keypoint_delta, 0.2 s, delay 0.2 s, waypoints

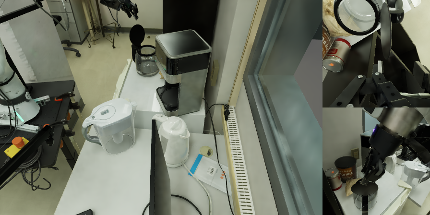R -158 513 1221, 30 92 27, -74 4 67, 50. Camera 967, 0 71 70, 100 0 0

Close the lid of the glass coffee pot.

R507543493497499501505500496
